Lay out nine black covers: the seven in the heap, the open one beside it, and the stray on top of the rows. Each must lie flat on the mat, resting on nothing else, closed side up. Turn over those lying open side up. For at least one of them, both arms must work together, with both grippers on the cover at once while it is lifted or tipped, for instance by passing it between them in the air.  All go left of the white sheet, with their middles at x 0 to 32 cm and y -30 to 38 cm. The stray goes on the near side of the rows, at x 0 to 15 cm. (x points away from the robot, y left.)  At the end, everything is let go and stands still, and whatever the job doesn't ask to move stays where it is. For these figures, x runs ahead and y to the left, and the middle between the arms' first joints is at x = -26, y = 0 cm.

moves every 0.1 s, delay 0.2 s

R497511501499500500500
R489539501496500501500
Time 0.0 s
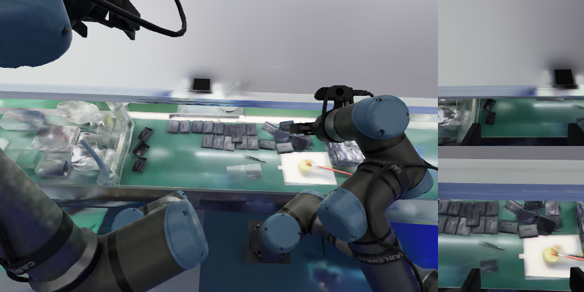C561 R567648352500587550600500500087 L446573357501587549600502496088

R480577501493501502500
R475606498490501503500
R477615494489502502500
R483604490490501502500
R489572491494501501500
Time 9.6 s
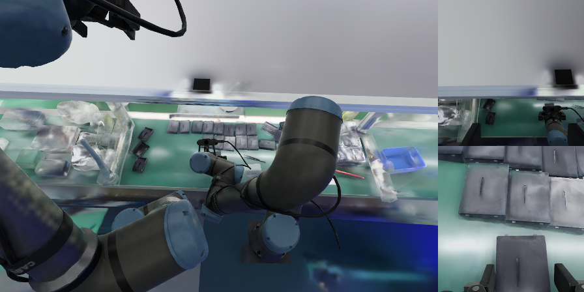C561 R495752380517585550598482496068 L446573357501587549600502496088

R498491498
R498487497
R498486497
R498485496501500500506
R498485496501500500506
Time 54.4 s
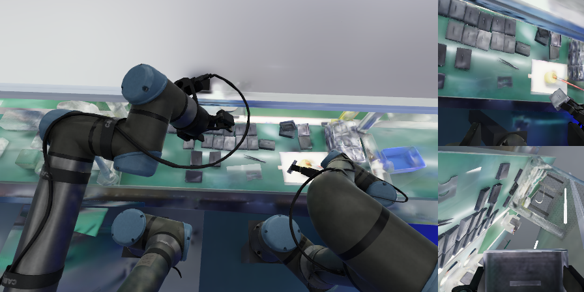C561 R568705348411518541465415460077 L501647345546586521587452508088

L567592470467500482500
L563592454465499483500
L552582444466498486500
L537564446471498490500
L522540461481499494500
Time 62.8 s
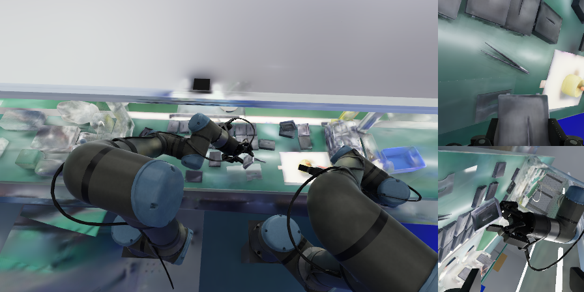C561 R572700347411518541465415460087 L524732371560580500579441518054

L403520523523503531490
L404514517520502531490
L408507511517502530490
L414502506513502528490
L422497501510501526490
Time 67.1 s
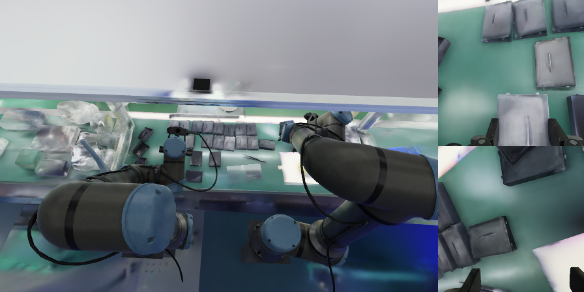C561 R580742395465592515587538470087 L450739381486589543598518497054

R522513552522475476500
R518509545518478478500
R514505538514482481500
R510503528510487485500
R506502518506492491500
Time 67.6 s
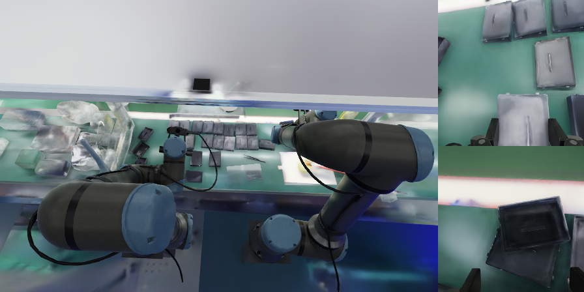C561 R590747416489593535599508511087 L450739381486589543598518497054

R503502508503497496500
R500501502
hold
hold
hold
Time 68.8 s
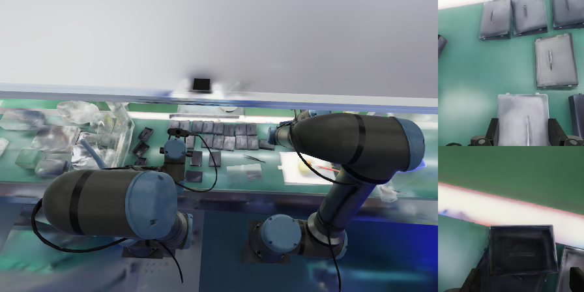C561 R592748422496591542598495520087 L450744381486589543598518496054

R498503511508499506500 L499515502
R497503513510499507500 L499514502
R497505514510500507500 L499511501
R497506512508499507500 L499510501
R498508510504499504500 L500505501
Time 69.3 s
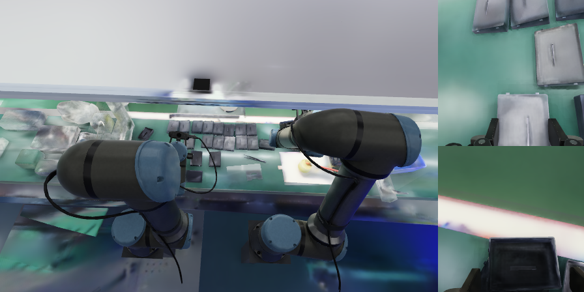C561 R591748427488585552598501521087 L450750382486589543598518496054

R498508508 L500503501
R499508506 L500500501500499500515
R499507505 L500500500500499500515
R500504504 L500499500500500500515
R499502502 L500499500500500500506
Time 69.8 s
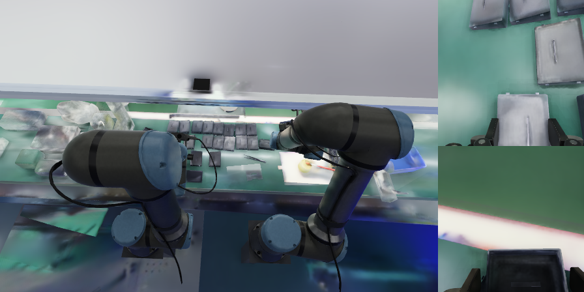C561 R591752430485582555597503522087 L450752382485589543598518497063

R500500501500500500482 L500495500
R500500501500500500482 L500492499
R500501500500500500483 L501488498
R500501500500501500492 L501487497
R501497499500501500492 L501486497
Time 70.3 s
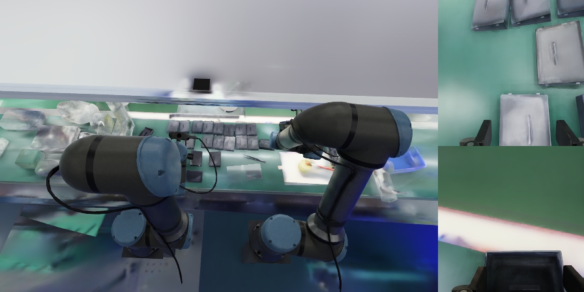C561 R590752431485582555597503522077 L450750382485589542598518497069

R501492497500500500492 L501485498
R502488495 L502485497
R501485495 L502485497
R502485494 L501485497500500500504
R501484493 L501485498
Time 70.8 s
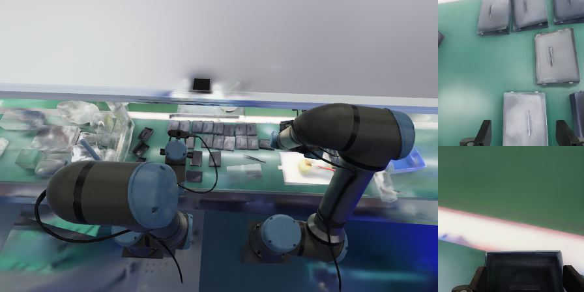C561 R591750430485582555598503522077 L450744381485589542598518497069

R502485493 L501485498500500500506
R502485494 L501486497
R501490496 L501491498
R500494498 L501495499
hold
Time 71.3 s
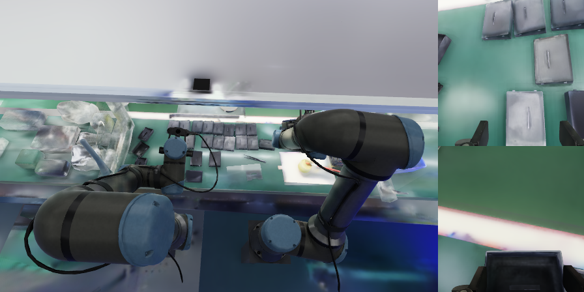C561 R592744427485582555598503522077 L451738379485589542598518497075

hold
hold
hold
hold
hold
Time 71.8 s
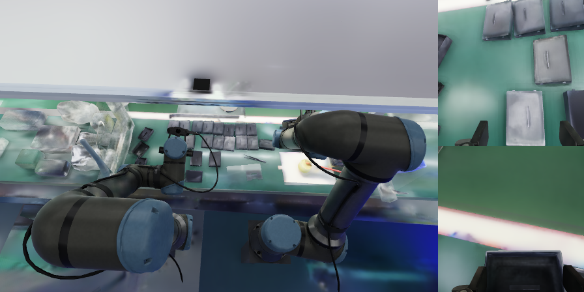C561 R592743426485582555598503522077 L451737379485589542598518497075

hold
R499500500499501501490
R495500497498502504490
R489500492496504508490
R482499487493506513490
R477498482490509517490
R472496478487511520490
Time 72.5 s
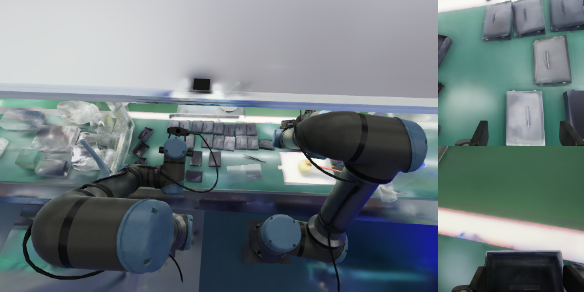C561 R588743424480583552598513518077 L451737379485589542598518497075

R469493474485513522490
R465491470482515525490
R462488467480517526490
R461484464477518527490
R460480462474519528490
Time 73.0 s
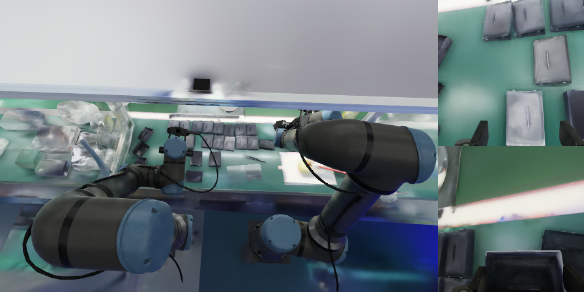C561 R573740413459583538587548490077 L451737379485589542598518497075

R460476462472519528490
R461473462470520528490
R463470464469520526490
R466468466468519525490
R468466468468518524490
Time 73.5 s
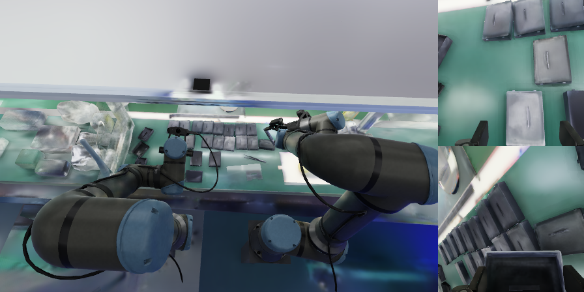C561 R555729396433571521551565443077 L451737379485589542598518497075

R472465471469517523490
R475466474470516521490
R479468478471514518490
R482471482474511516490
R486475486477509514490
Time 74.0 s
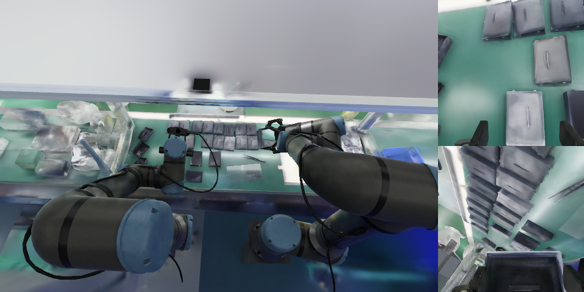C561 R543715384416553512514543411077 L451737379485589542598518497075

R489479489481508511490
R493485492486506508490
R496491495491504505490
R499497498496501502490
hold
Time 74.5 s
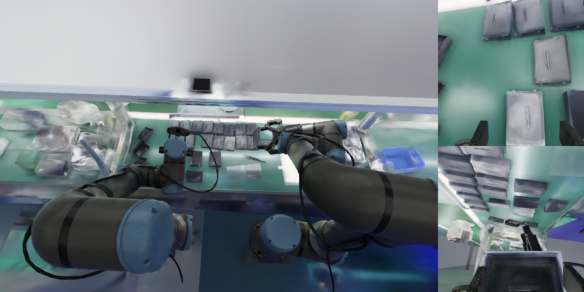C561 R537705379408539509496514401077 L451737379485589542598518497075

hold
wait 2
L502500502501500499500
L511500505502500495500
L524499510503500489500
L538498514504500483500
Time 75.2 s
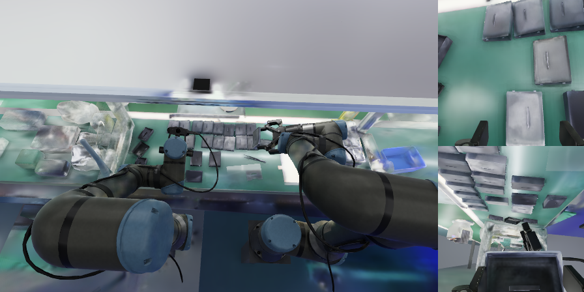C561 R537704379408539509496512401077 L452737380487589543599516497075

L550495518505500478500
L560491519505501474500
L567485518505502471500
L572479516504503468500
L575474512503503467500
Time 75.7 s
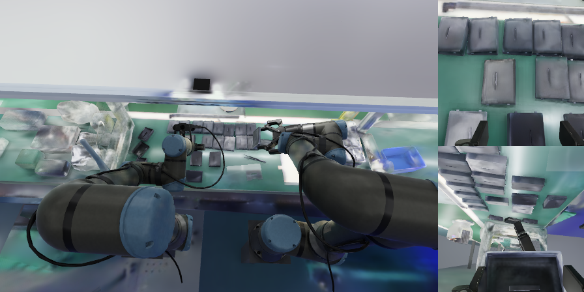C561 R537704379408539509496512401077 L474734387518585549598482496075

L576468507501505466500
L573463500499506466500
L568460494498508467500
L561459488497509469500
L554459484496510472500
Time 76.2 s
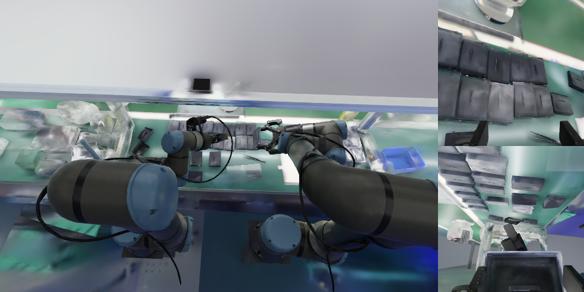C561 R537704379408539509496512401077 L505721389558567547578439490075

L545461481495511475500
L537465481495510479500
L528472482496509483500
L520479485497507488500
L511488490498505493500
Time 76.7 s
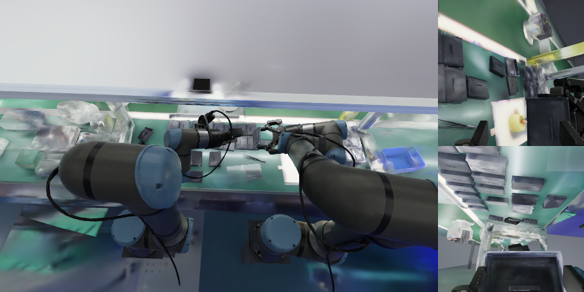C561 R537704379408539509496512401077 L527702380587538531544411486075

L504494495499502497500
hold
hold
hold
hold
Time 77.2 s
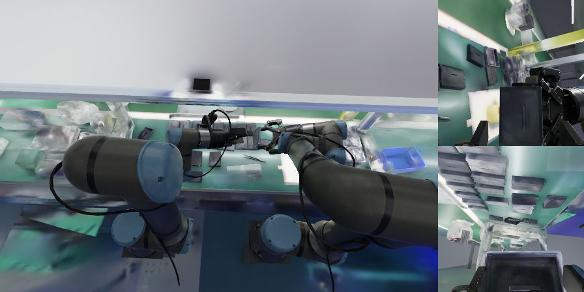C561 R537704379408539509496512401077 L530699378591533526537408486075

L504502502
L508503503500501500500
L513505505499502500495
L513505505499503500495
L509504503499502500495
L508504502
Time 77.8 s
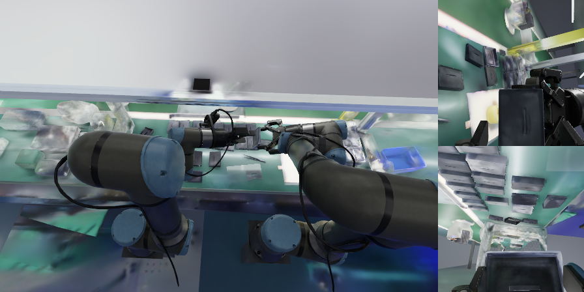C561 R537704379408539509496512401077 L534700379591533524537408486070

L508504502
L508504503
L507503502
L508503502
L507503502
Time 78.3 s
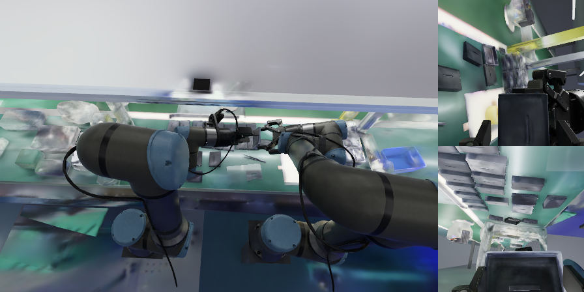C561 R537704379408539509496512401077 L537702380591533524537408486070

L504502501500501500477
L501500500500500500477
L501500500500500500478
L501500500500500500493
L501500500500501500493
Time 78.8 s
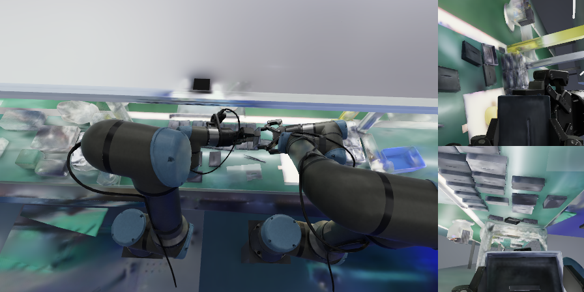C561 R537704379408539509496512401077 L538702380591533524537408486054

L501500500500501500493
hold
hold
R499499500500500501514
R499499500500500501510
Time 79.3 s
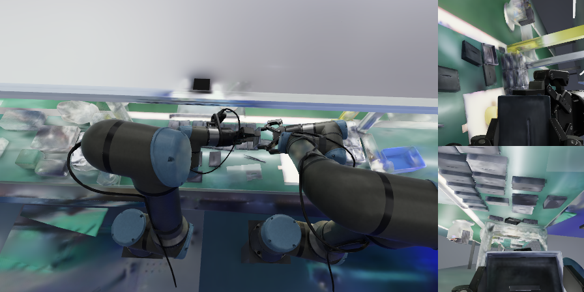C561 R537704379408539509496512401077 L539702380591533523537408486054

R499499500500500501510
hold
R502497499 L497497499
R505494499 L494493498
R509490499 L491490497
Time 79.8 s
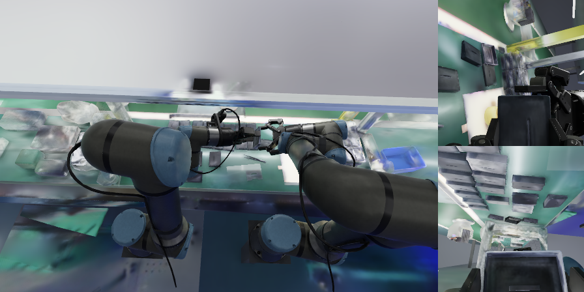C561 R537704379408538509496512401087 L539702380592533523537408486054

R510488500 L491489498
R510488500 L491490498
R509489500 L491490498
R506494500 L494495498
R503497500 L497498499
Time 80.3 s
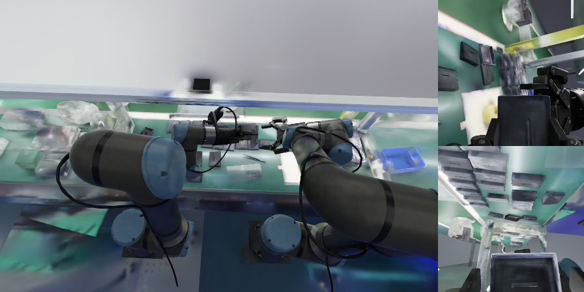C561 R541700378408538509496512401087 L535698379592533523537408486054

hold
hold
L498502502499498501490
L495508507495495502490
L489517513489491505490
L482526517483487508490
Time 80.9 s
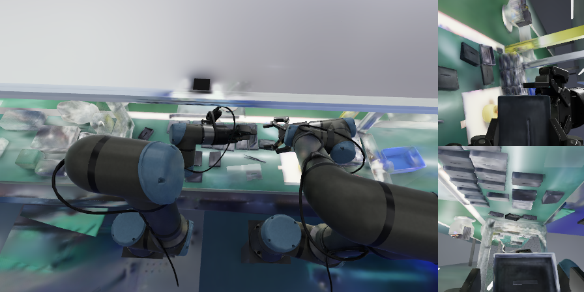C561 R542699378408538509496512401087 L533698380591535524538408488054

L474534521479483511490
L466541521475479513490
L458548517472476515490
L449551511470473517490
L441552502470472520490
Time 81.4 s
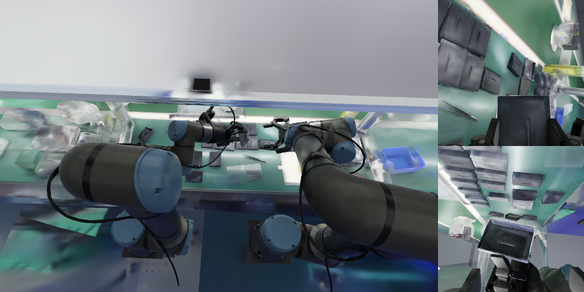C561 R542699378408538509496512401087 L522714388575559531551419530054

L434550493470471522490
L429546483471470523490
L425540474472470524490
L423532466474471525490
L424522461476474526490
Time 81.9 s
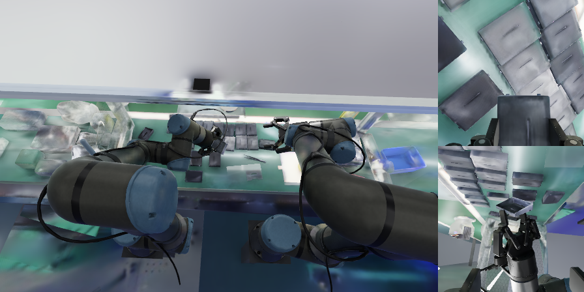C561 R542699378408538509496512401087 L492736384535591521545464582054

L427513459480476526490
L432504459482479526490
L439498460485482524490
L448493465488486521490
L458492471491489517490
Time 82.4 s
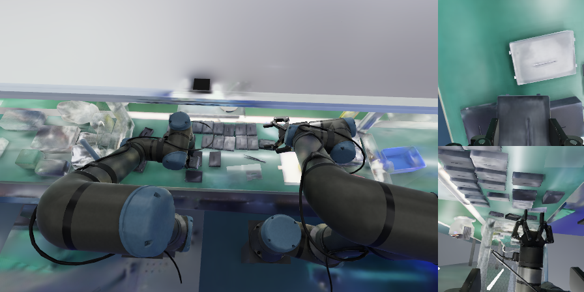C561 R542699378408538509496512401087 L460743367491599495517507598054

L469492479494492513490
L481494487496495508490
L491496495499498504490
L497499499
hold
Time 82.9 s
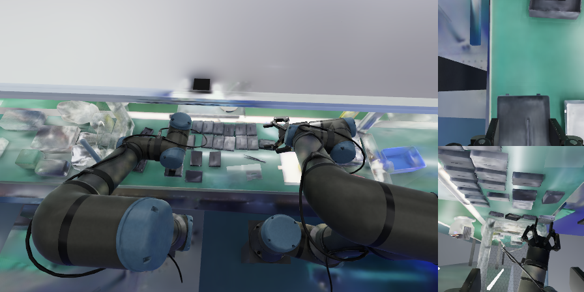C561 R542699378408538509496512401087 L447740358474595484503518598054

hold
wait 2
R500502500502499498500
R503510501505497495500
R507522502510493489500
R514536504515489484500
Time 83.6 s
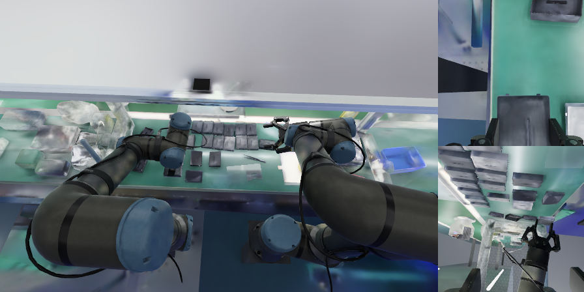C561 R542700378409540509497515401087 L446740358474595484503517598054

R520546507520485479500
R528553512523481475500
R536557516525478471500
R544558523527476468500
R552556528527475466500
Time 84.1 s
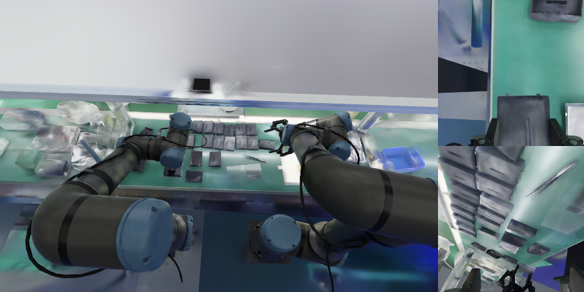C561 R552720382426567505530539413087 L446740358474595484503517598054

R558551533525474465500
R562544537523473464500
R564536539520473464500
R564527540518475465500
R561518538515478467500
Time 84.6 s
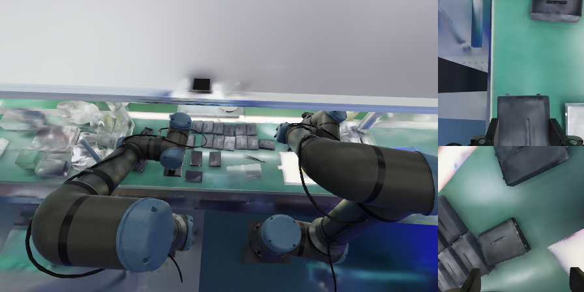C561 R576740395464592513577537447087 L446740358474595484503517598054

R555511534512480469500
R548505530509483472500
R540501524506487477500
R530499518504491483500
R517499510502495490500
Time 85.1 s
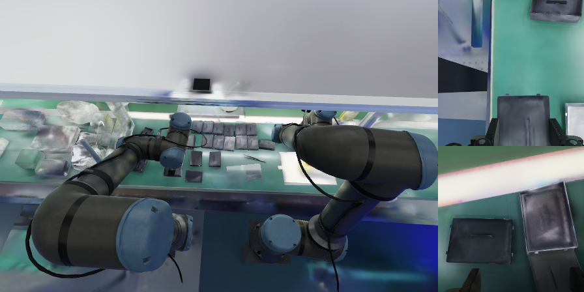C561 R602746410506596527598499481087 L446740358474595484503517598054

R507501504501498496500
hold
hold
hold
hold
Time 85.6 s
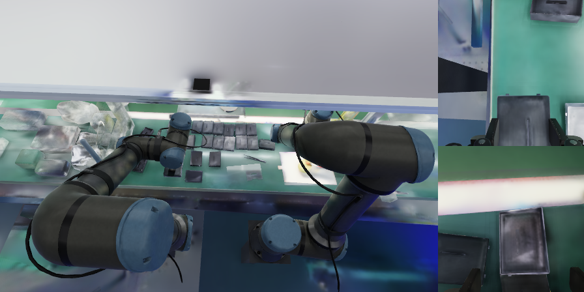C561 R608745413516594531598488486087 L446740358474595484503517598054

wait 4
R500501505503499499500
R501502510505498499500
R502503515507498499491 L500505500
R503503516508498499491 L499510500
R503503517509498499486 L499516499
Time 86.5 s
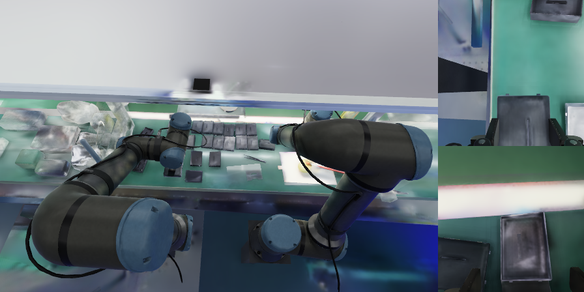C561 R608747416516592535598488488087 L446740358474595484503517598054

R503504516509498499494 L499517499
R503505515507498500490 L499517499
R502506515507498500500 L498517499
R502508512504499500500 L498515499
R502510509 L498515499
